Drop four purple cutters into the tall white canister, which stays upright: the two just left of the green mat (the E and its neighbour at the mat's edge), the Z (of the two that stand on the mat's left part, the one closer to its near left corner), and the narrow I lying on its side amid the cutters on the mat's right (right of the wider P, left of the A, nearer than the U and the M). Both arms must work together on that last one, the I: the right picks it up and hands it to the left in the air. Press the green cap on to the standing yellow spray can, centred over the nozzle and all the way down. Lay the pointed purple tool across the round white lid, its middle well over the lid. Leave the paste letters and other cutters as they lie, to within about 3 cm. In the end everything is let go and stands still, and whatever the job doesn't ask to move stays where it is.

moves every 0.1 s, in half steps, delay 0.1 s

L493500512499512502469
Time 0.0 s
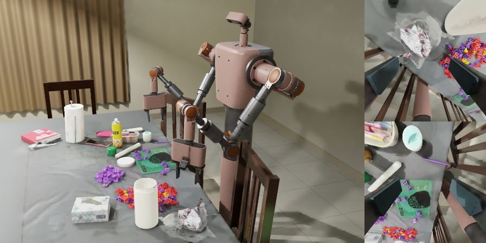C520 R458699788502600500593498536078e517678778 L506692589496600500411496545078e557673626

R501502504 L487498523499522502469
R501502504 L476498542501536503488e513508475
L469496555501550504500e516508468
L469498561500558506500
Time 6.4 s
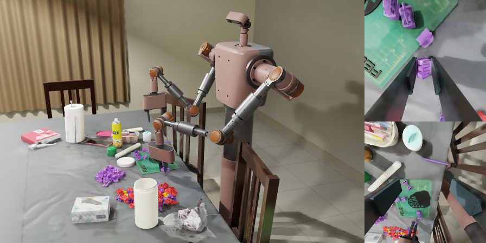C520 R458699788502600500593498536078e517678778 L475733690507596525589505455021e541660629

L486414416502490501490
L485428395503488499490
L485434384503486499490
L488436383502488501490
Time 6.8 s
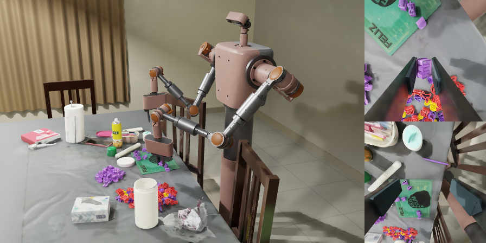C520 R458699788502600500593498536078e517678778 L473717672506596527593505462021e541658616

L487434384502488501490
L488436383503486499490e505466421
L485436384503486499490e505462427
L486434382502488501490
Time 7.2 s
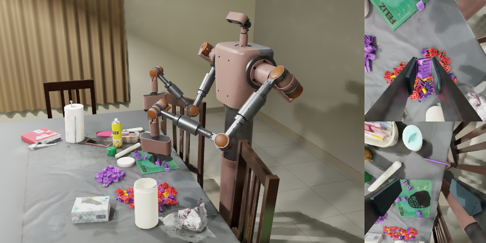C520 R458699788502600500593498536078e517678778 L471703648504595530596505471021e543652600

L488434383502488501490
L488436383503486499490
L485446379503486499490
L486456376503486499490
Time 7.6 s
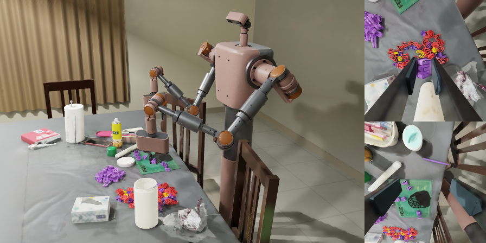C520 R458699788502600500593498536078e517678778 L468690624501595532598505480021e544644588

L487472372503486499490
L486484369503486499490
L487502378503486499490e499466478
L489512390503488499490e494468487
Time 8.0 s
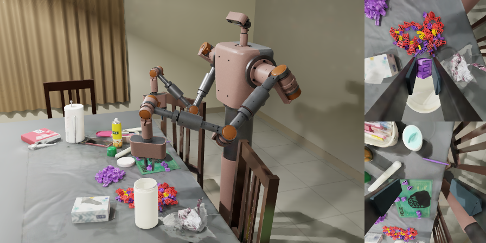C520 R458699788502600500593498536078e517678778 L465685597499594533599505488021e545635579

L493514421501490498490
L495512449501492498490
L497506478
L500502494
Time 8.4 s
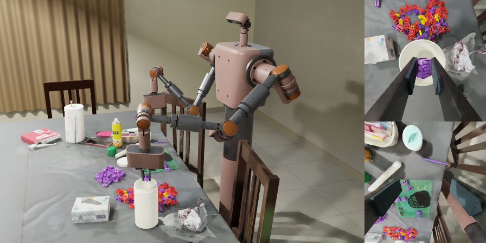C520 R458699788502600500593498536078e517678778 L464688582498594533600504495021e544630577

hold
hold
L500498500500500500528
L500498500500500500528
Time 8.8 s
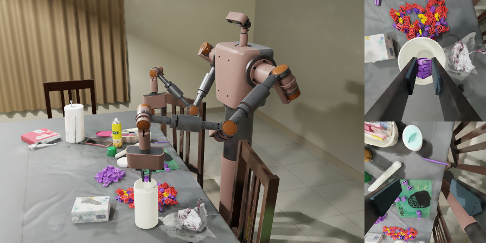C520 R458699788502600500593498536078e517678778 L464688581498594534600504495026e544630577

L503496522500502500516
L505494544
L510496576500504500500
L514498601
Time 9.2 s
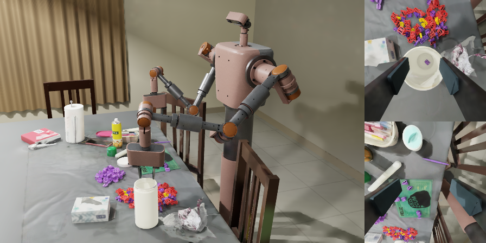C520 R458699788502600500593498536078e517678778 L464687588498594534600504495048e545633578

L516506619500506500500
L517514623500508500500
L518524626501508498500e496556558
L517528623501506498500e496556564
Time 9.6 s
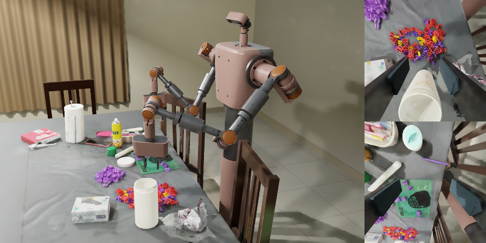C520 R458699788502600500593498536078e517678778 L468689612500594534600503492048e546644585

L516534625500506500500
L517536623500506500500
L519538622501506498500
L517538621501506498500
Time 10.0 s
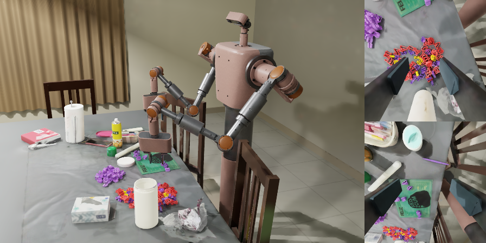C520 R458699788502600500593498536078e517678778 L471696637502594534599502489048e545654598

L517538623500506500500
L518538624500506500500
L519538622501506498500
L517540621501506498500e490506550
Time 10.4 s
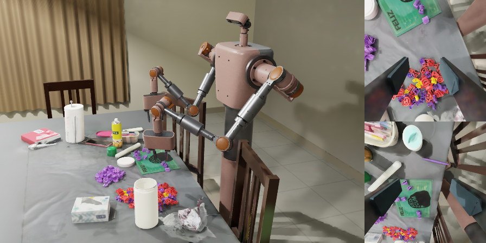C520 R458699788502600500593498536078e517678778 L474703663503594534599502485048e545660611

L516546619499506497500e490502545
L518554613498506499500
L516562595500504500500
L515566580501504498500
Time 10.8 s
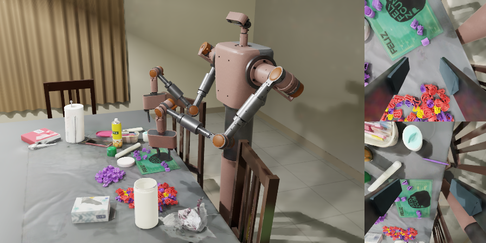C520 R458699788502600500593498536078e517678778 L477713687505594534598501482048e543661621

L510552548e496500522
L506538524e496496505
L504522508
L501508503
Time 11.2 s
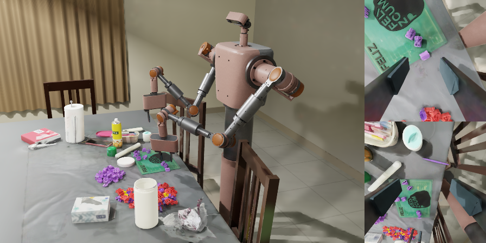C520 R458699788502600500593498536078e517678778 L479723697506594534598500480048e543663627

hold
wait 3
L504522508
L505544517
L508558520
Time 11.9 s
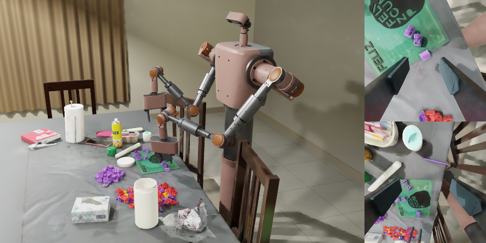C520 R458699788502600500593498536078e517678778 L479727697506594534598501481048e544663628

L506562524
L506548519
L506532513
L502518507
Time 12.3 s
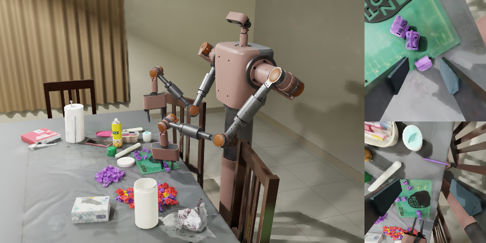C520 R458699788502600500593498536078e517678778 L480737701506594534598500481048e545665632

L501510503
hold
hold
hold
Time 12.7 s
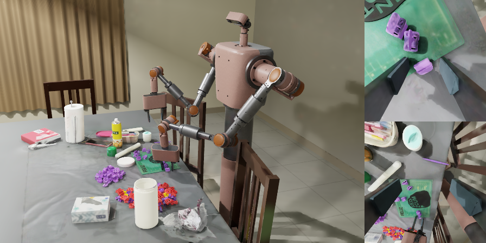C520 R458699788502600500593498536078e517678778 L480739702506594534598500481048e546665633

hold
L500500500500502500460
L500500500500502500460
L500500500500500500473
L500500500500500500473
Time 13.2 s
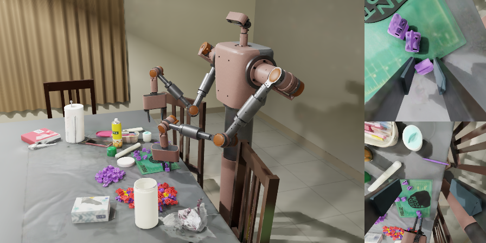C520 R458699788502600500593498536078e517678778 L480739702506594534598501480028e546665633

L500500500500500500473
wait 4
L499476496
L499456491
L494432470500496500490
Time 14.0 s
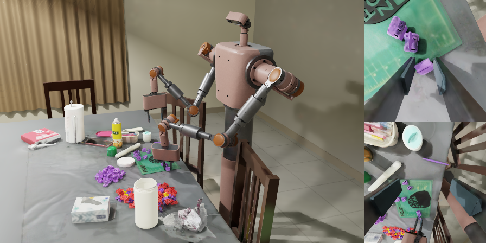C520 R458699788502600500593498536078e517678778 L481737702507594534598500480028e545665632

L489412449500494500490
L483418417499494502490
L480432397499492502490
L478440385500492500490
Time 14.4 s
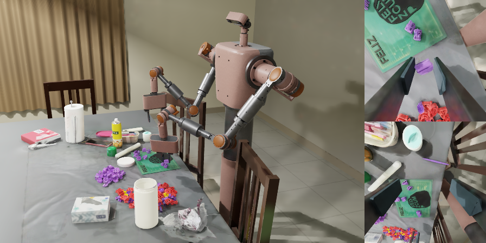C520 R458699788502600500593498536078e517678778 L479721689505594534599500484028e544663622

L479442384500492500490
L478442385499492502490
L480442386499492502490
L481442384500492500490e502464426
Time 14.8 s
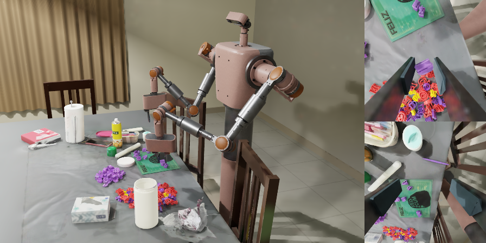C520 R458699788502600500593498536078e517678778 L475709665504594534599500489028e545658607

L481442384500494500490e500460430
L479442384499492502490
L481442384500492500490
L481442384500492500490
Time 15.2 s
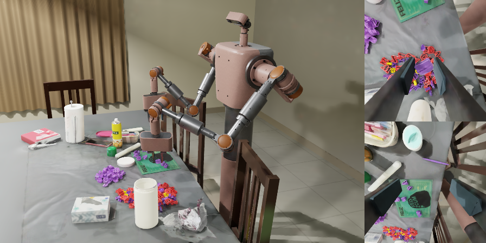C520 R458699788502600500593498536078e517678778 L471697642502594534600500494028e545651594

L481444384500492500490
L479454382500492500490
L479462377500490500490
L480478374500490500490
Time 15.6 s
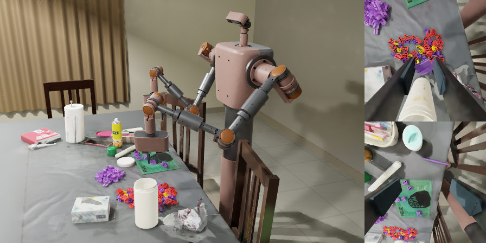C520 R458699788502600500593498536078e517678778 L467687617501594534600500498028e545641584

L480492374500492500490e498462476
L483506385500492500490e492466486
L482512398500490500490
L488514428500492500490
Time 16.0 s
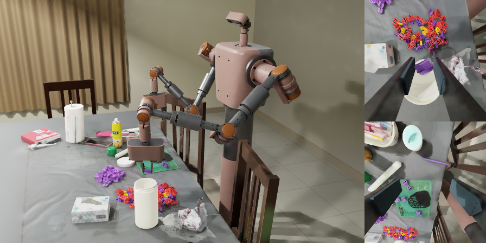C520 R458699788502600500593498536078e517678778 L464686593499594534600500503028e544633579

L492510452
L496504477
L498500493
hold
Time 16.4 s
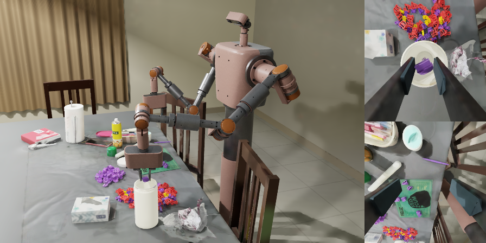C520 R458699788502600500593498536078e517678778 L463688583498594534600500506028e543629578

hold
hold
L500498500500500500514
L500498500500500500514
L502496524502502501507
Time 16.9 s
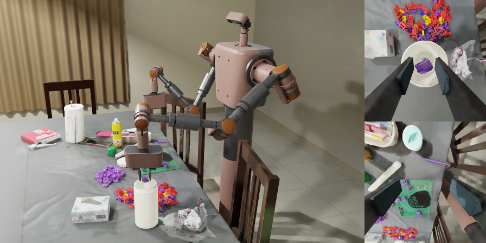C520 R458699788502600500593498536078e517678778 L462688583498594534600500506038e543629578

L504494546
L509496580504506501500
L515498605504508501500
L517506623506508502500
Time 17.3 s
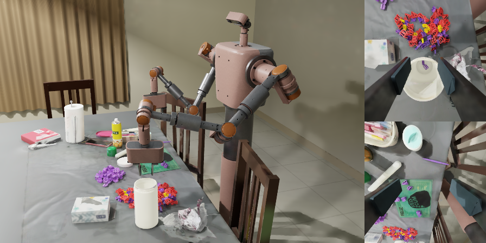C520 R458699788502600500593498536078e517678778 L463687595498594535600501505042e544634580

L517514628506510502500e501562549
L516522630506510500500e498560557
L516528631506510500500
L517532628504510501500
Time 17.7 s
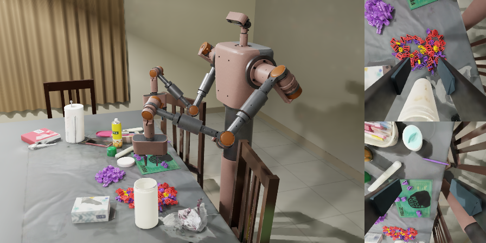C520 R458699788502600500593498536078e517678778 L467690621500592539600501499042e545646589

L515534627506508502500
L517536628506508502500
L518536626504510501500
L518536626506510500500
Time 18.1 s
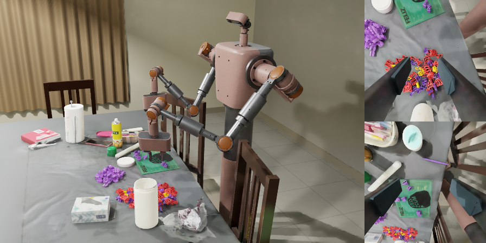C520 R458699788502600500593498536078e517678778 L470697648501591542600502493042e545655600

L518536626506508500500
L518536626504508501500
L518536626504508501500
L518544624506508500500
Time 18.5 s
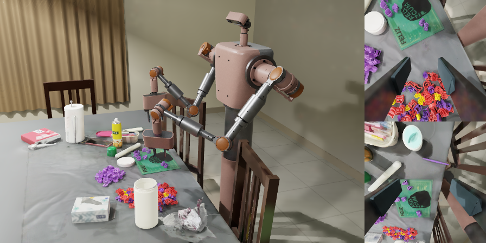C520 R458699788502600500593498536078e517678778 L473704674502589545599504487042e545661613

L517550621506510500500e493504542
L515556605504508499500e491498531
L515564586502508501500
L511550557
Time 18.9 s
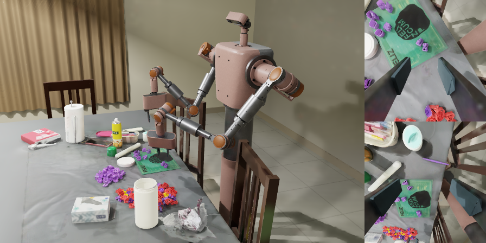C520 R458699788502600500593498536078e517678778 L476715697504587549598505481042e544662622

L508534531503502499500
L503518514e494494493
L500508506e490488486
L502506501
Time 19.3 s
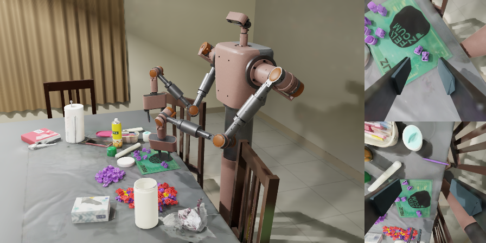C520 R458699788502600500593498536078e517678778 L477721704505586550598506480042e544663626

L500502500
L501500498
hold
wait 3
L502520511500500500477
